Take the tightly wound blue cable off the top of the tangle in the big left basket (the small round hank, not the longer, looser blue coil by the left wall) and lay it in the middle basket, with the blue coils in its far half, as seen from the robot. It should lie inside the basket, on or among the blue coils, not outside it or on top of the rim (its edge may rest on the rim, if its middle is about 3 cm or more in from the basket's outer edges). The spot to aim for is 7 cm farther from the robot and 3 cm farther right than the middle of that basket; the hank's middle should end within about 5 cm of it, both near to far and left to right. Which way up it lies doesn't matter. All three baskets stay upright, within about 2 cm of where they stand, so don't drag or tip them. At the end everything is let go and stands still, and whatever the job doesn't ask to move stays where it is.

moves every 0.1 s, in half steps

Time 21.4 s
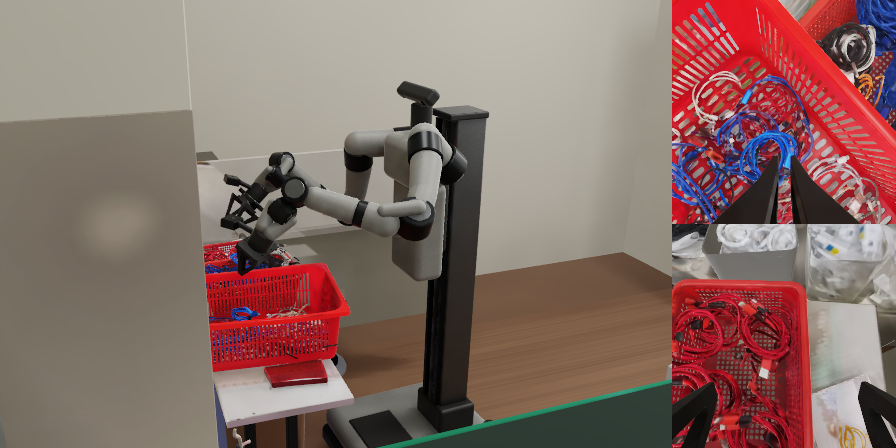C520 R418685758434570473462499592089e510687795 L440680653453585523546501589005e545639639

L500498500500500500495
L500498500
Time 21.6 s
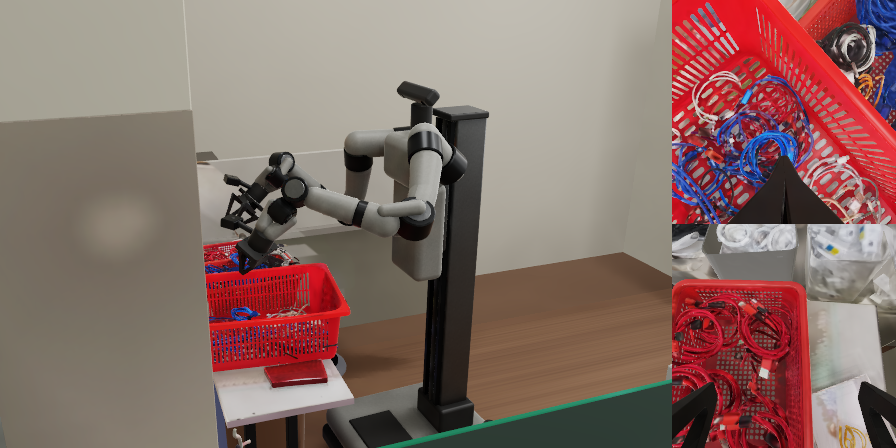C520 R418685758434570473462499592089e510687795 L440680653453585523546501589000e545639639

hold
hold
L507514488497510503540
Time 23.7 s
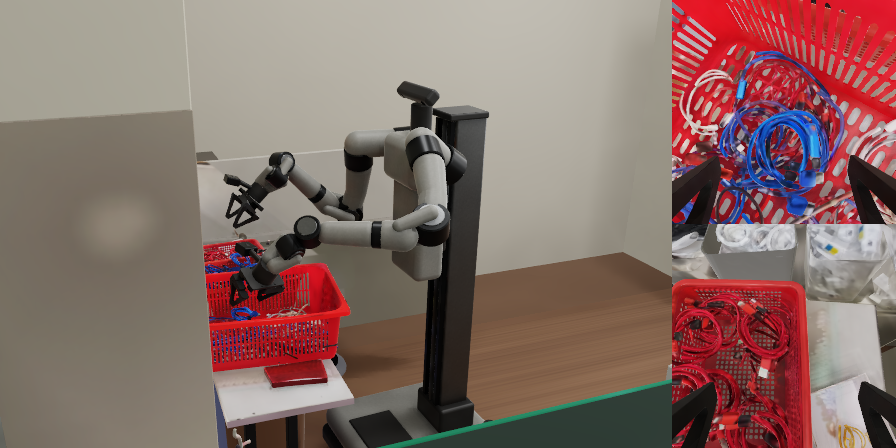C520 R418685759434570473462499592089e510687795 L442697648450582528570518569082e554641637

L505504498
L503502499
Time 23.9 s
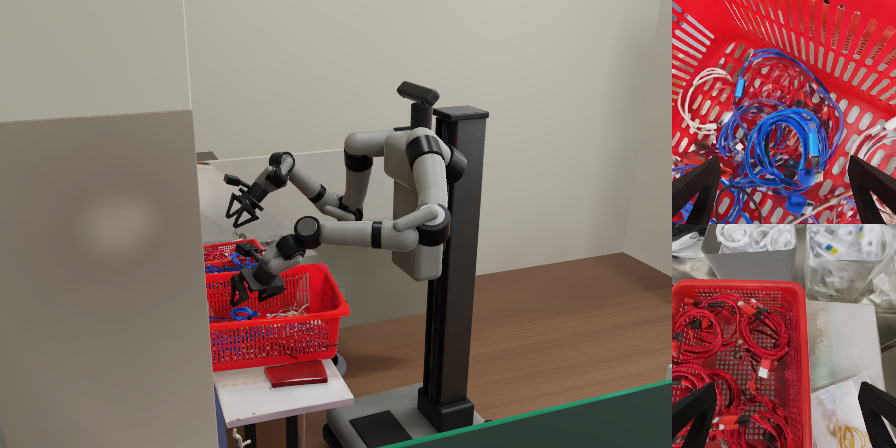C520 R418685759434570473462499592089e510687795 L443697648451582528570518569082e554641636

hold
hold
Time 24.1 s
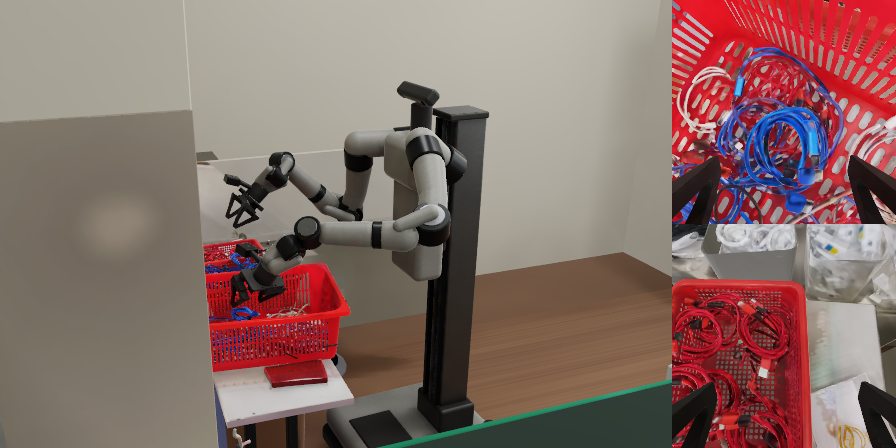C520 R418685759434570473462499592089e510687795 L443698647451582528570518569082e554641636

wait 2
L503512493501500498500
L505522489502500496500
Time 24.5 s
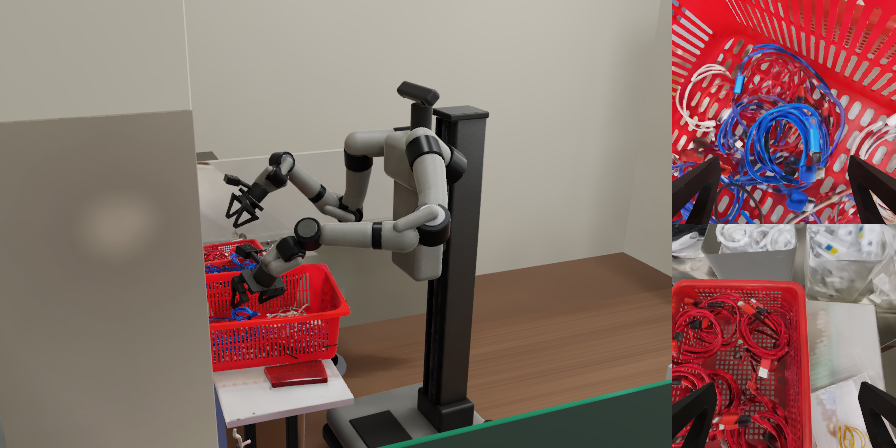C520 R418685759434570473462499592089e510687795 L443699646452583528570517569082e554642637

L505526487504500495500
L502518496
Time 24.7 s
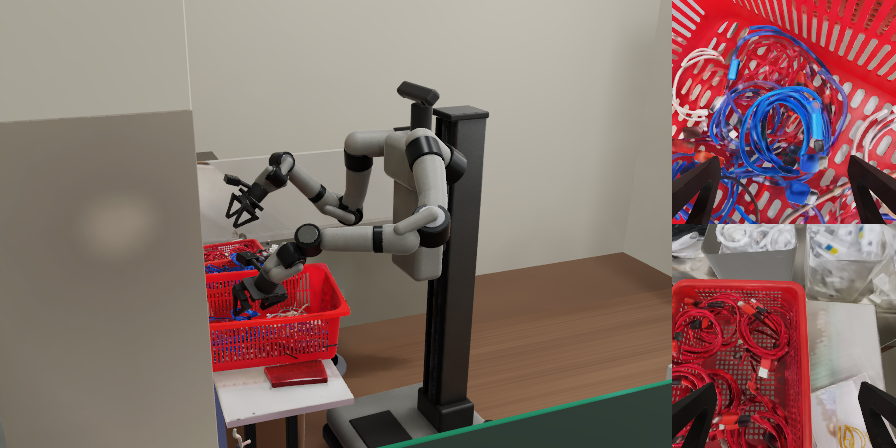C520 R418685759434570473462499592089e510687795 L444703644454584529571515569082e554642637

L498508499
L496506500
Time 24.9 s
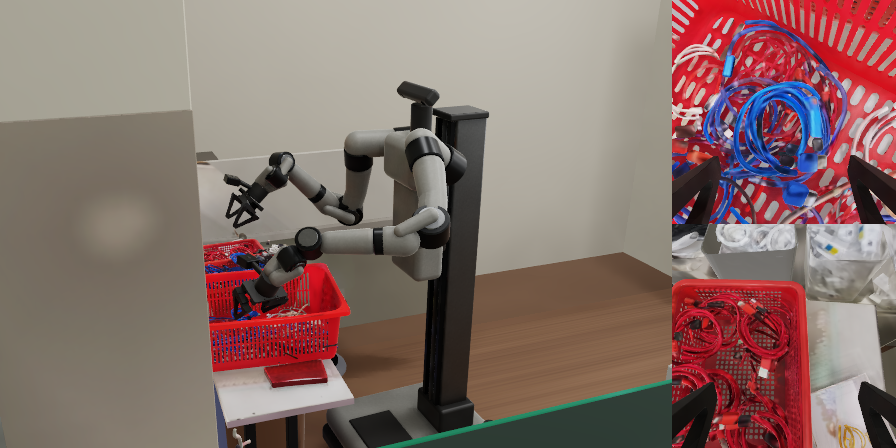C520 R418685759434570473462499592089e510687795 L445704644454584530571515569082e554643637

L494506500
L494508500
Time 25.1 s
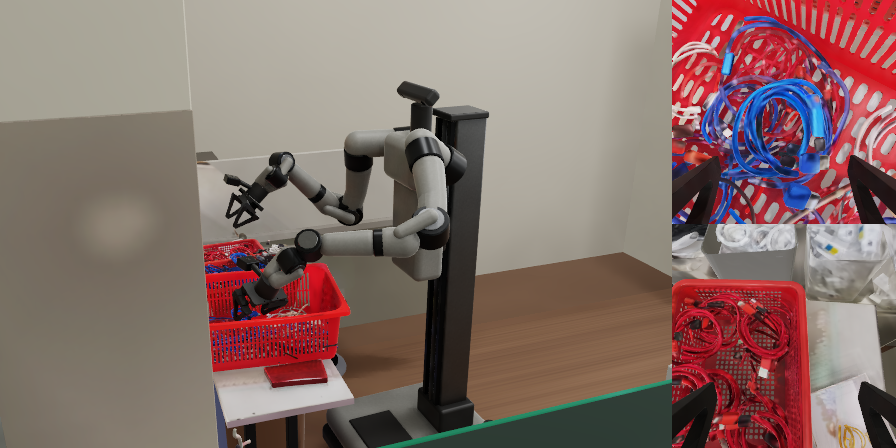C520 R418685759434570473462499592089e510687795 L445705644454584530571515569082e554644637

L494504500
L496502500
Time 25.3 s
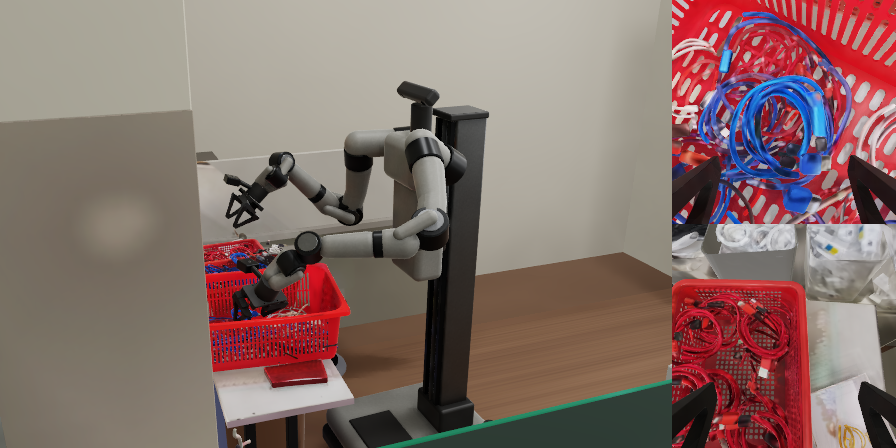C520 R418685759434570473462499592089e510687795 L445707644454584530571514569082e554644637

L495502502
L493500501500498500495
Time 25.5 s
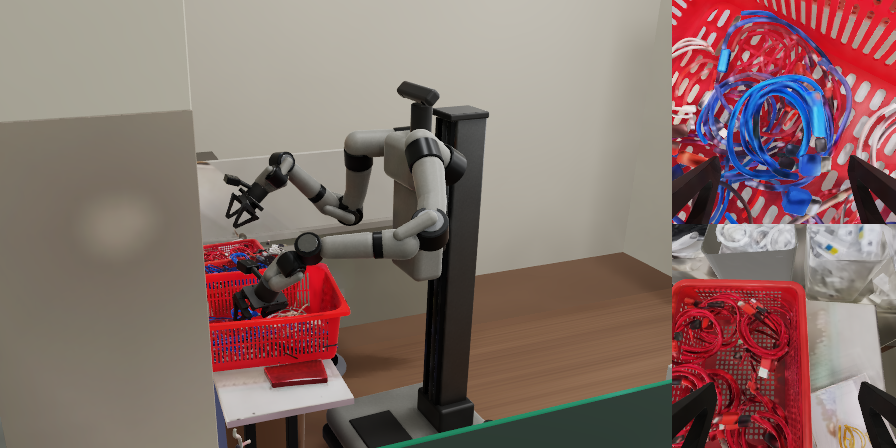C520 R418685759434570473462499592089e510687795 L445707644454584530571514569081e553645637

L494496500500498500495
L493492501499500502492
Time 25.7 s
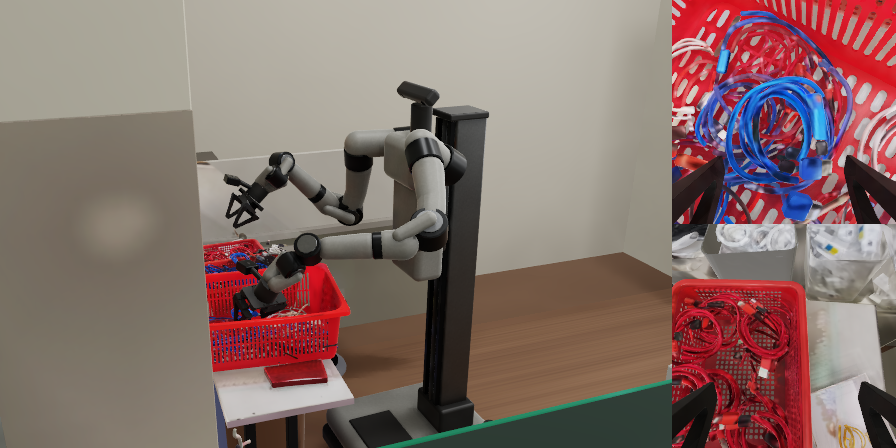C520 R418685759434570473462499592089e510687795 L444708644454584530571514569076e553645638

L496494500500500500492
L496492500500500500492
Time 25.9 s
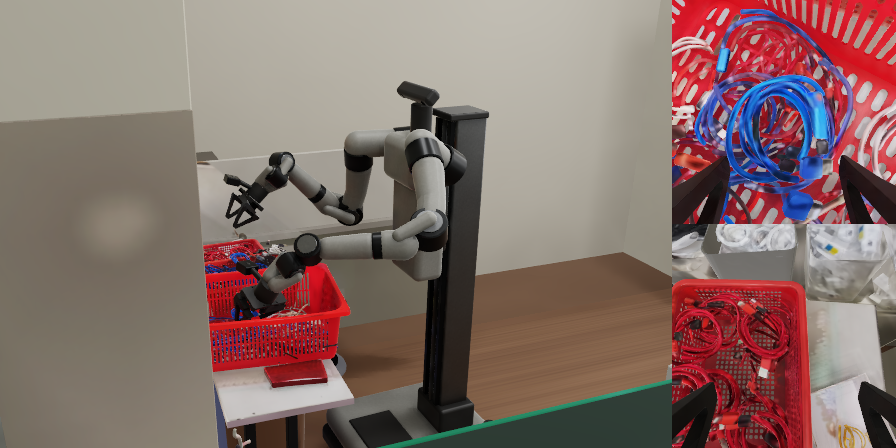C520 R418685759434570473462499592089e510687795 L444708644454584530571514569069e553645638

L496492500499500502492
L497492501499500502492
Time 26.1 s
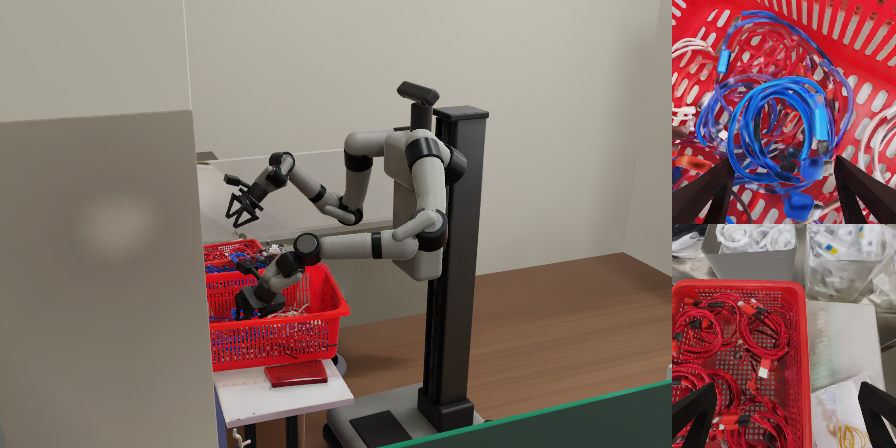C520 R418685759434570473462499592089e510687795 L444707644454584530571514569063e553645638

L498494499499498502492
L498496499500500500492
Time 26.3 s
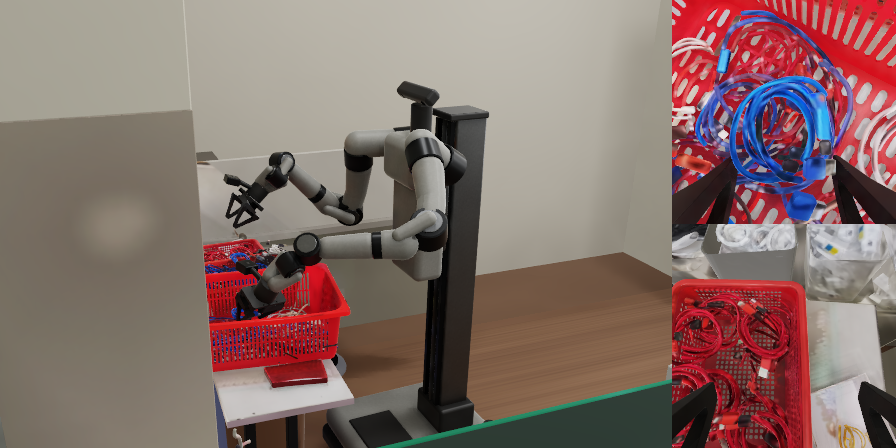C520 R418685759434570473462499592089e510687795 L444707644454584530571514569060e553645638

L498496499500500500495
L498496499500500500495
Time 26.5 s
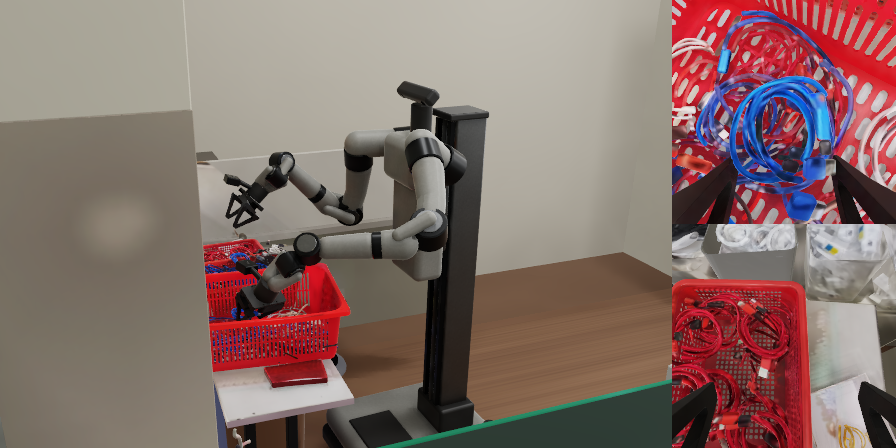C520 R418685759434570473462499592089e510687795 L444707644454584530571514569060e553645638

L497496501500500500506
L499496502
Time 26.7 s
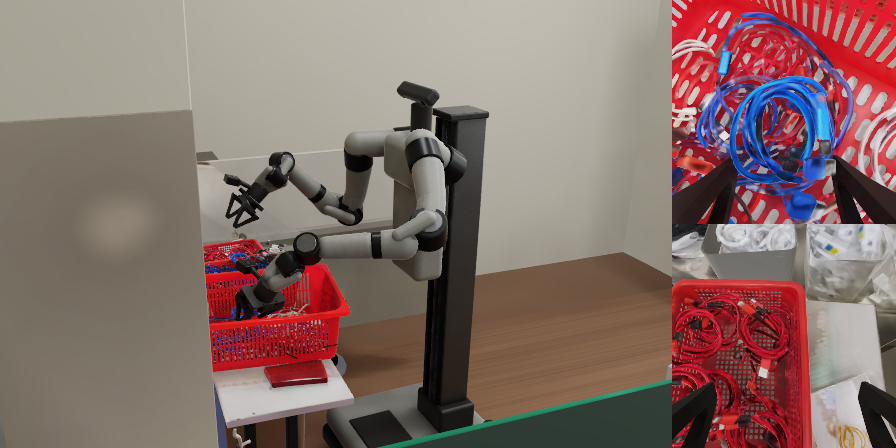C520 R418685759434570473462499592089e510687795 L444707644454584530571514569060e553645638

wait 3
L501496498
L501492498
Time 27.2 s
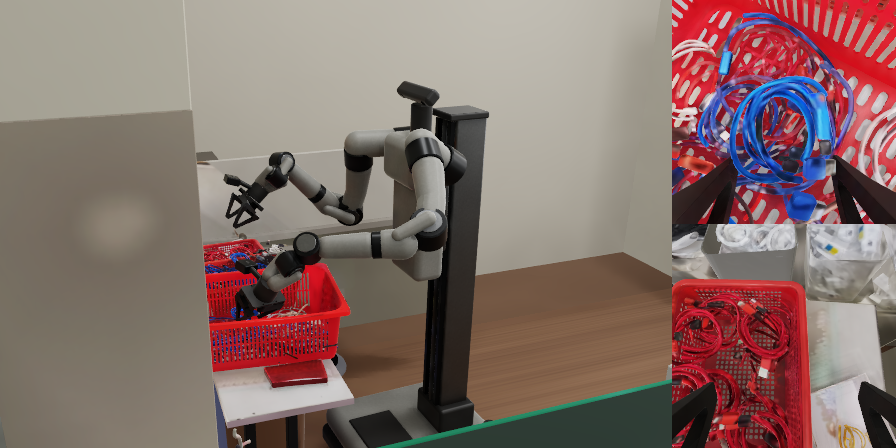C520 R418685759434570473462499592089e510687795 L444707644454584530571514569060e553645638

L500488500
L500488500
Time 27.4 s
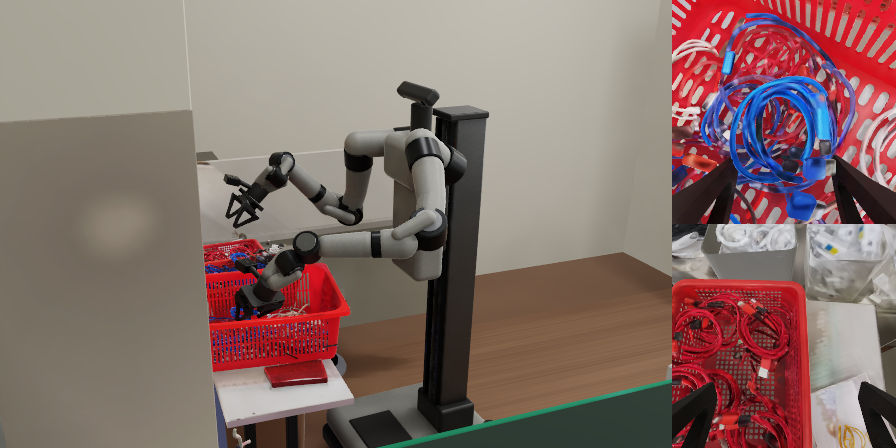C520 R418685759434570473462499592089e510687795 L444706644454584529571515569060e553644638

L501484503
L504484502
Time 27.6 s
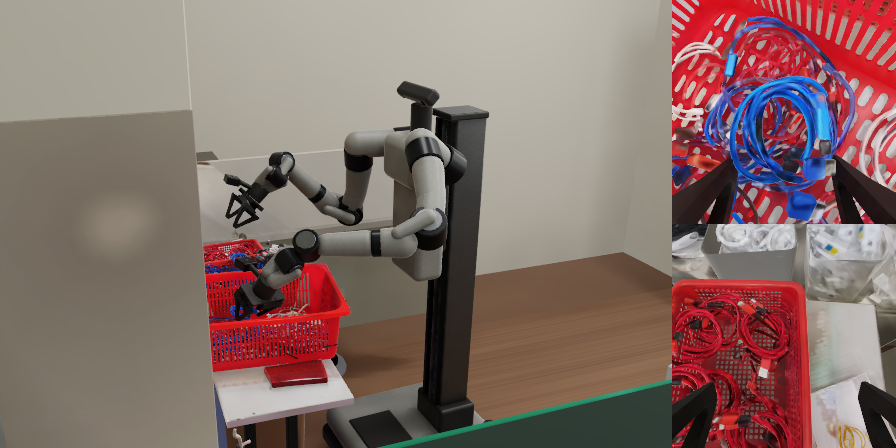C520 R418685759434570473462499592089e510687795 L443705644454584529571515569060e553644638

L502478501
L503474503
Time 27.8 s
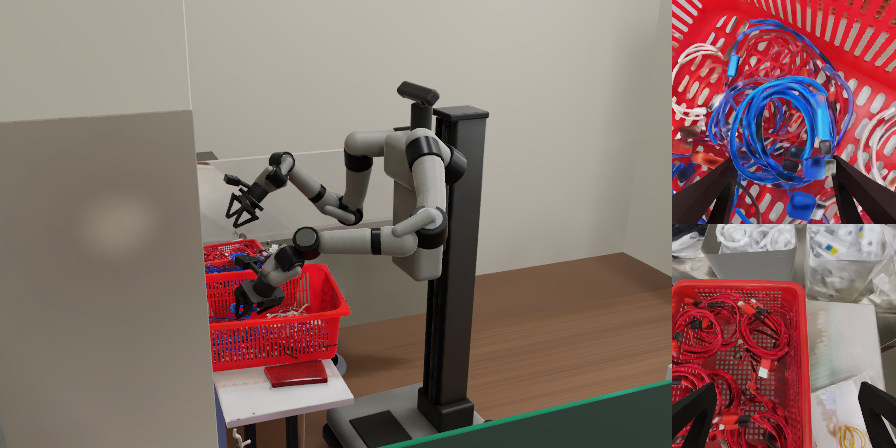C520 R418685759434570473462499592089e510687795 L444703644454584529571515569060e553643637

L503480503
L502490501
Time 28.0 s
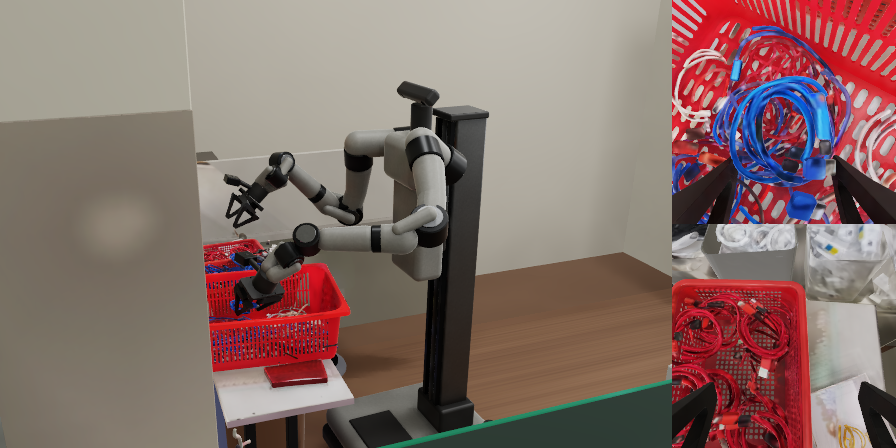C520 R418685759434570473462499592089e510687795 L444702644454584529571515569060e553642637

L504498502
L504498502
hold
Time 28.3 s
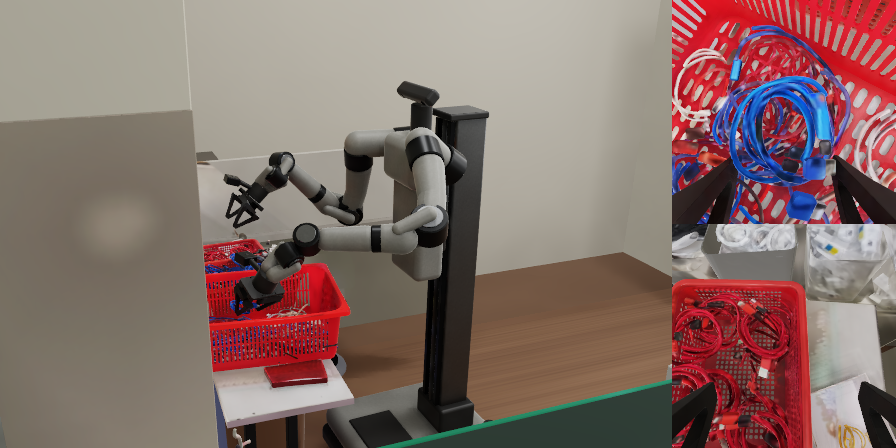C520 R418685759434570473462499592089e510687795 L444702644454584529571515569060e553642637

hold
hold
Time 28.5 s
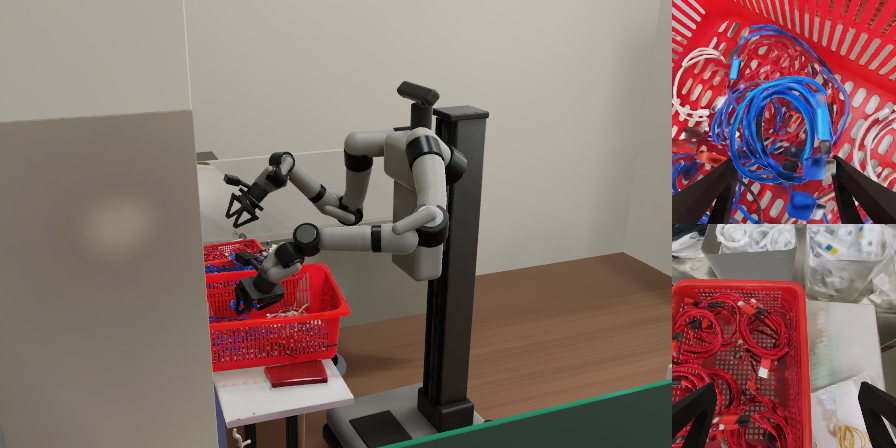C520 R418685759434570473462499592089e510687795 L444702644454584529571515569060e553642637

hold
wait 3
L500482500
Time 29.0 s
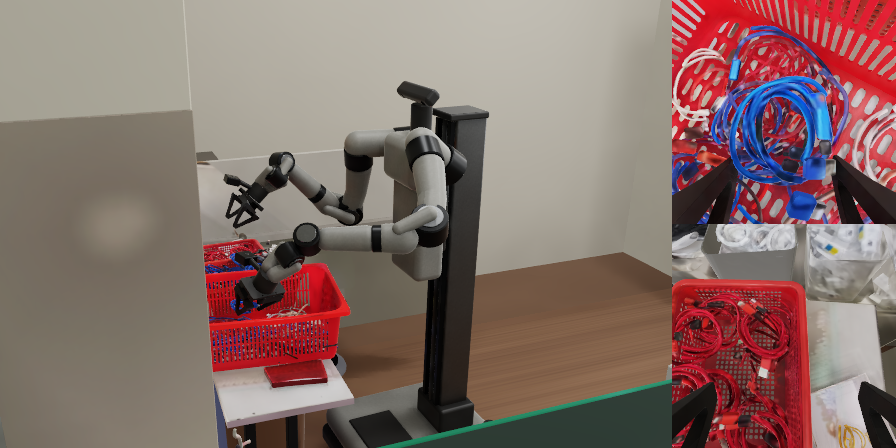C520 R418685759434570473462499592089e510687795 L444701644455584530571514569060e553642637

L500466500
L496438498
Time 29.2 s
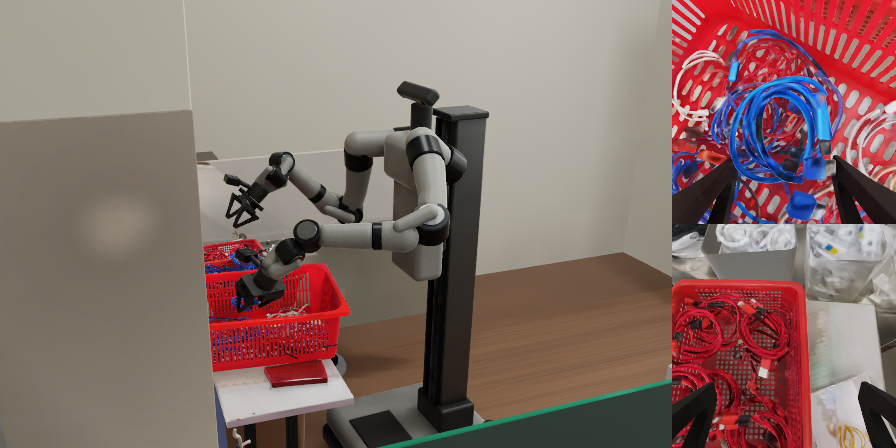C520 R418685759434570473462499592089e510687795 L445700645455584530571513569060e553641637

L494418498499498502500
L488406519502486501500
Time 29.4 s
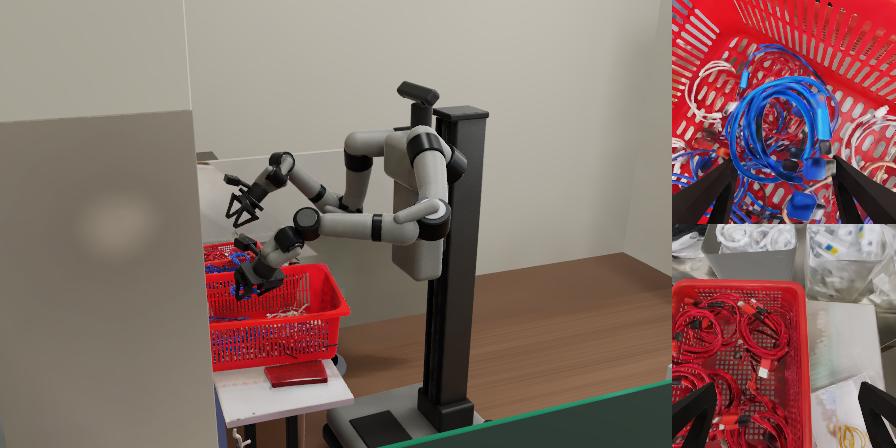C520 R418685759434570473462499592089e510687795 L444690645455584529569512571060e553637636

L482404538503474499500
L472436558503474499500
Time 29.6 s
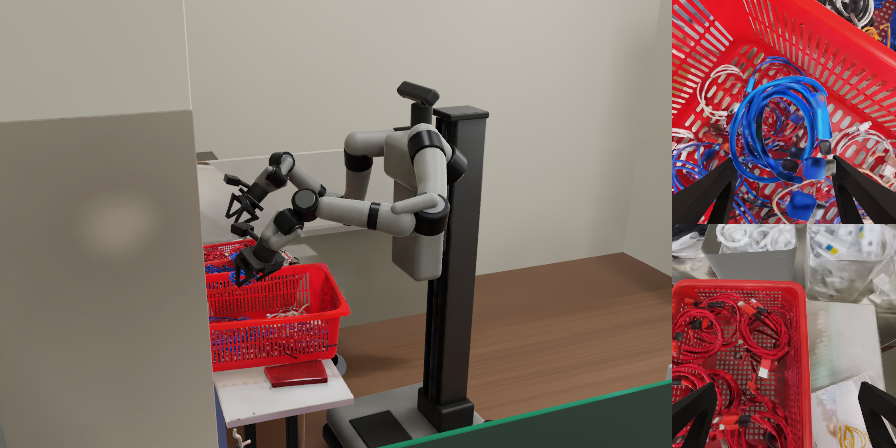C520 R418685759434570473462499592089e510687795 L443682649454585525561510578060e551635636

L464464570502480501500
L467484575504482500500
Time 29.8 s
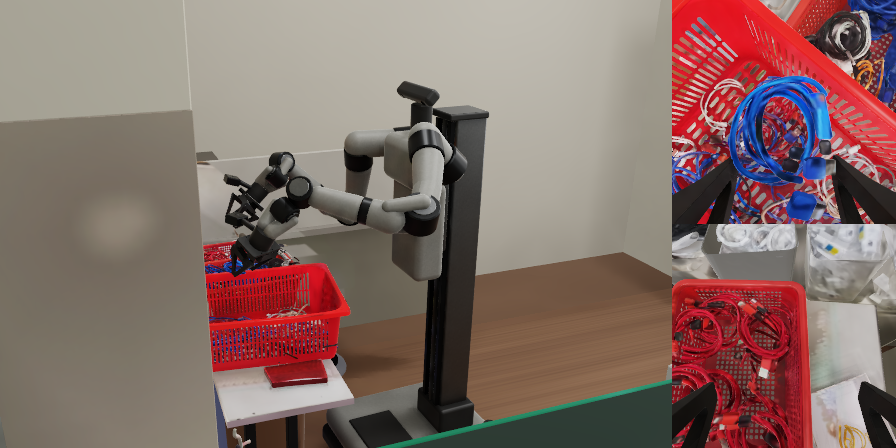C520 R418685759434570473462499592089e510687795 L440679655452585522555509583060e546636638

L468490576504482500500
L467492573504480500500
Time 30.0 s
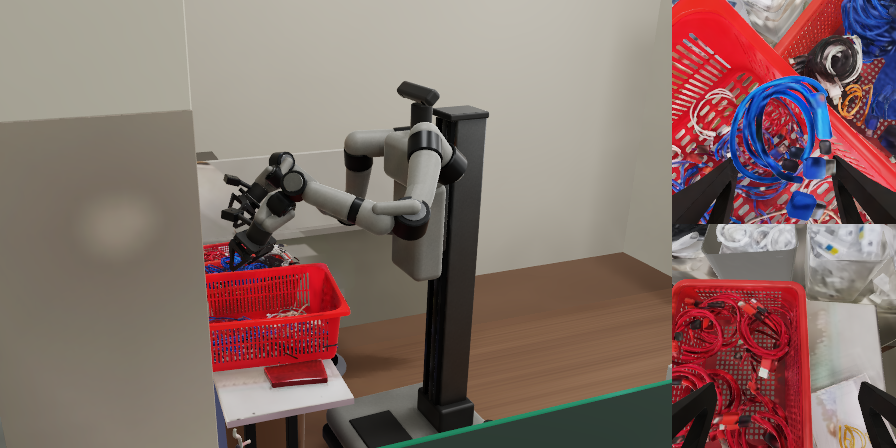C520 R418685759434570473462499592089e510687795 L437678661451585520549508587060e541640642

L468498578504482500500
L469502580505482498500
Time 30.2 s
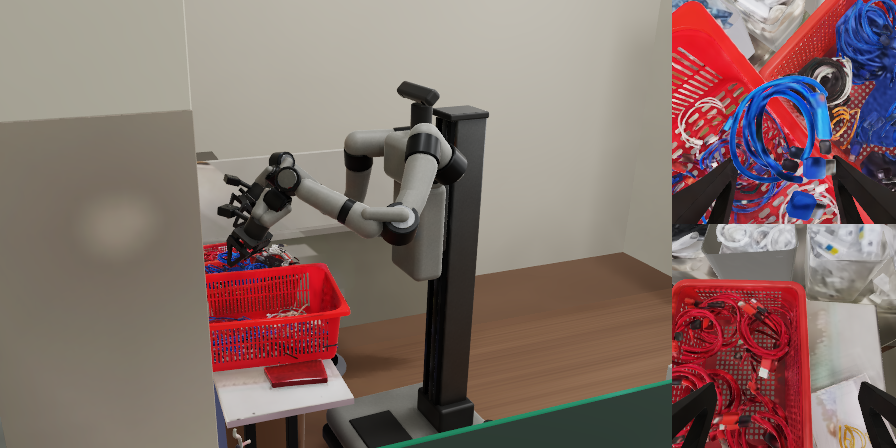C520 R418685759434570473462499592089e510687795 L434678669451585517543507590060e535646647

L470504578505482498500
L470504576505480498500
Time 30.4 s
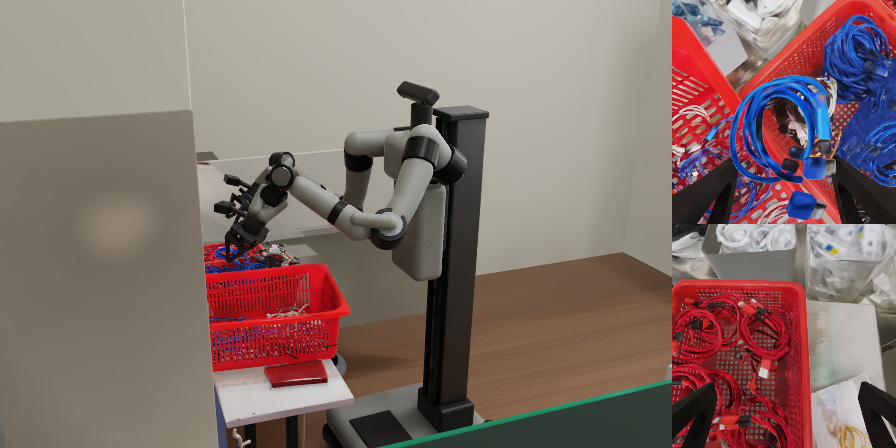C520 R418685759434570473462499592089e510687795 L432678676450586515536505593060e529651653

L470508576505480498500
L470510578505482498500
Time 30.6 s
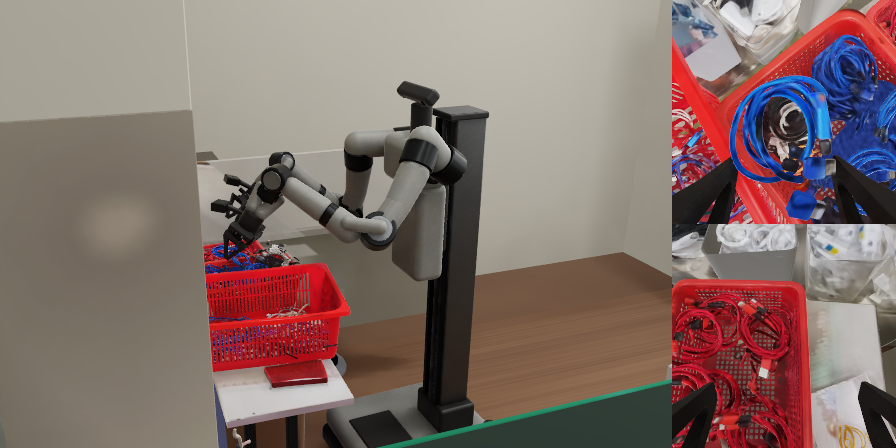C520 R418685759434570473462499592089e510687795 L429680683450586512529503596060e524655661

L470510572505480498500
L473518571505484498500
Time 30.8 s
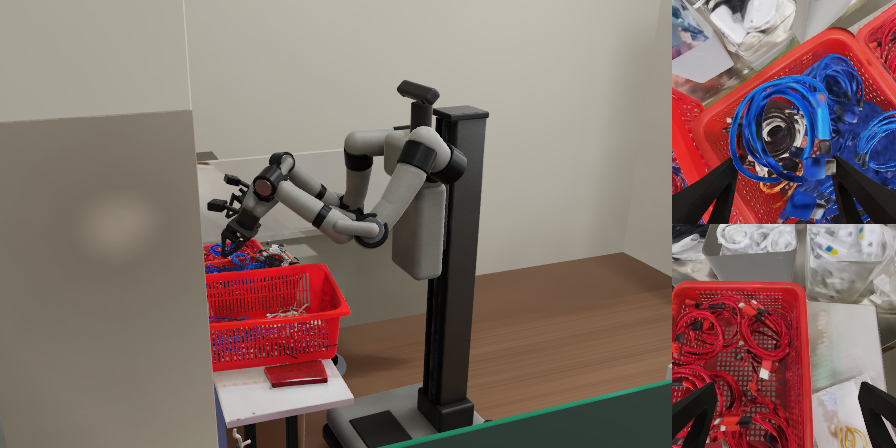C520 R418685758433570473462500593089e511686796 L426682690450586511523501597060e520657669

L476524572503488497500
R499496502 L477520566501490498500
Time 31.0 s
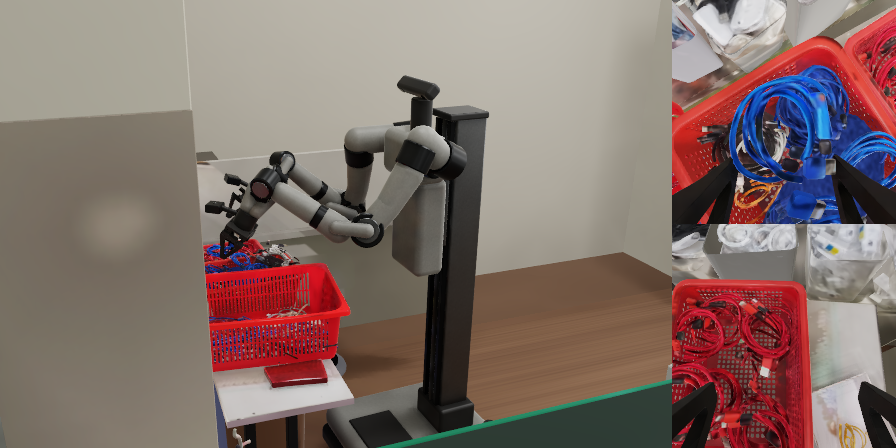C520 R418684759434570473462499593089e512683797 L424684696450586509519500598060e518659677

L485510546
R500504500 L491518531
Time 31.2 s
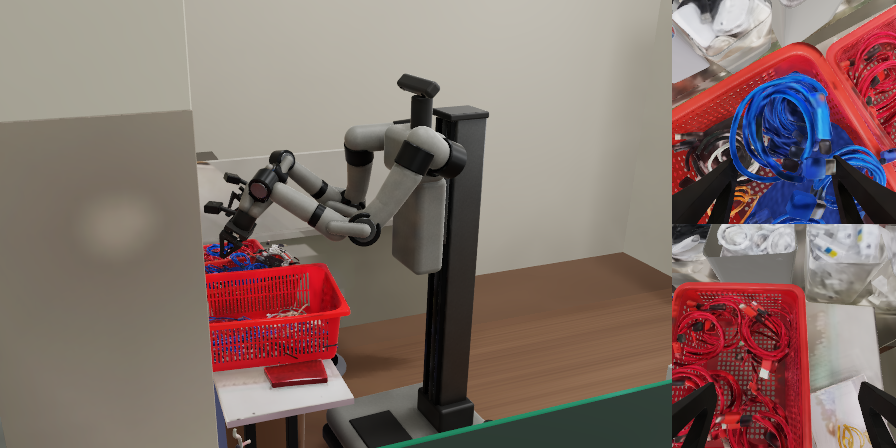C520 R418683759434570473462499593089e512682797 L423686700451587510518498598060e517660681

R502508501 L490528520
R500506500 L491532522e499514523
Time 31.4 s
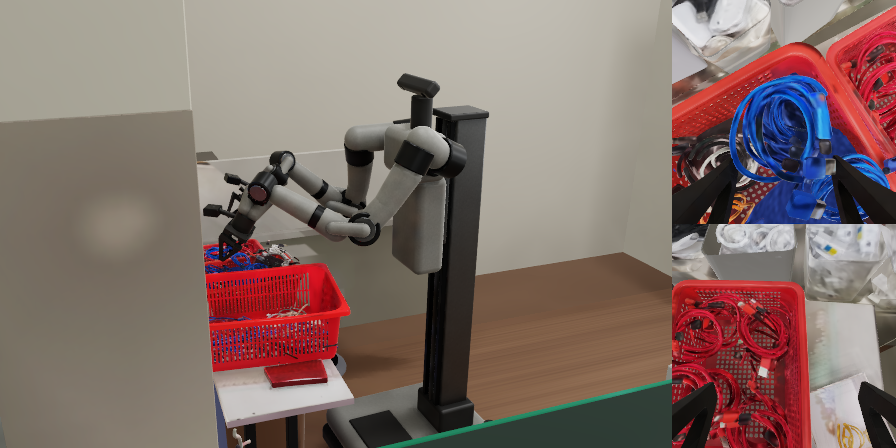C520 R418684759434570473462499593089e512682797 L422689701451587509517500599060e517661683

L492524518e499516528
L496518520
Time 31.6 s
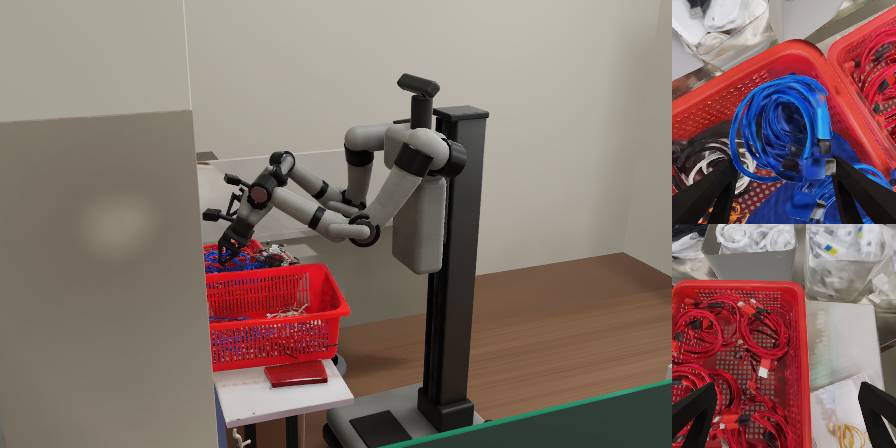C520 R418684759434570473462499593089e512682798 L421692703451587509517499599060e517662685

L496514514
L496512509
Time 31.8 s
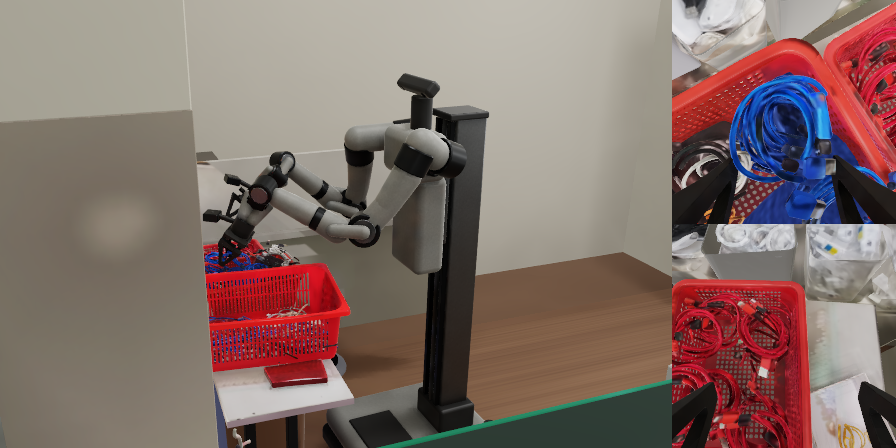C520 R418684759434570473462499593089e512682798 L421693703451587509517499599060e517662685

L497516507
L497514507e503512514
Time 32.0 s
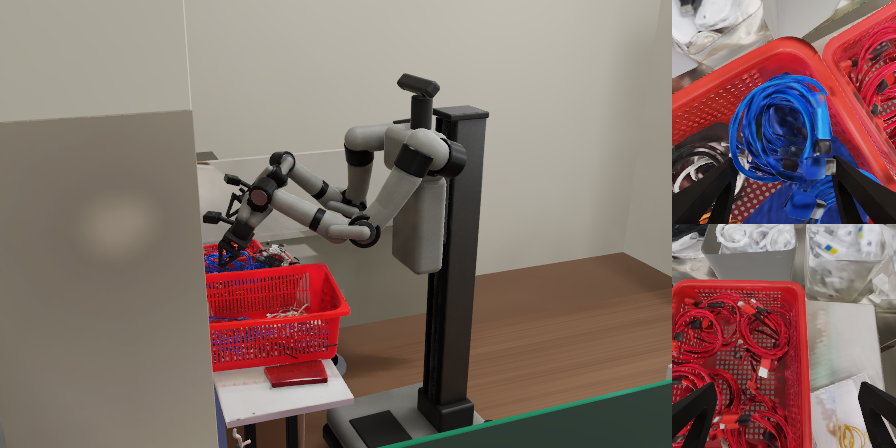C520 R418684759434570473462499593089e513682798 L421695704451587509517500599060e518663686

L498512504e502514516
L501512509
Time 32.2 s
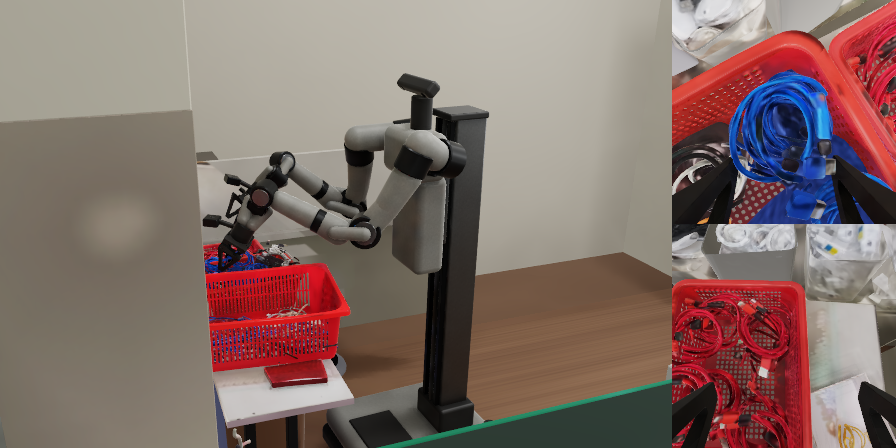C520 R418684759434570473462499593089e513682798 L421697704451587509516499599060e518664687

L499504508
L500500506
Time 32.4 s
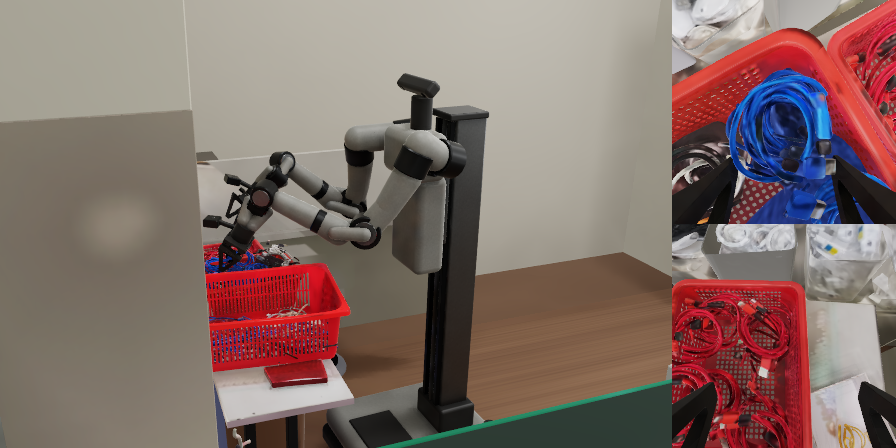C520 R418684759434570473462499593089e513682798 L421697704451587509516499599060e518664687

L500498506
L500500506
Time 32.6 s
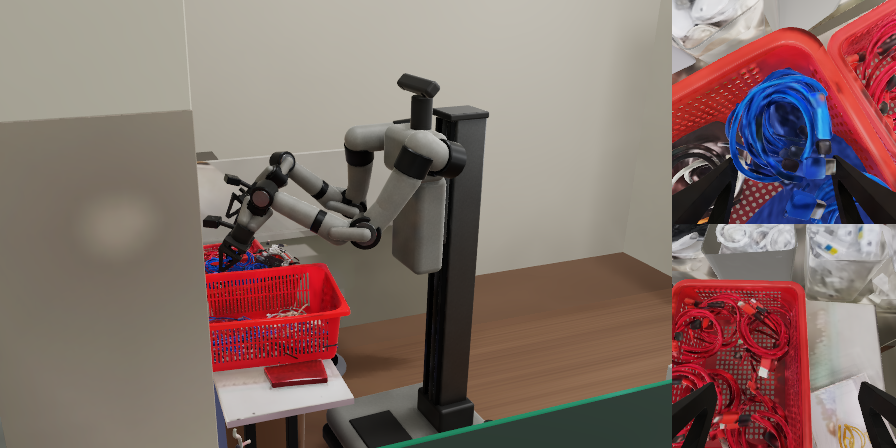C520 R418684759434570473462499593089e513682798 L421697704451587509516499599060e518664687

L500500506
L498500506
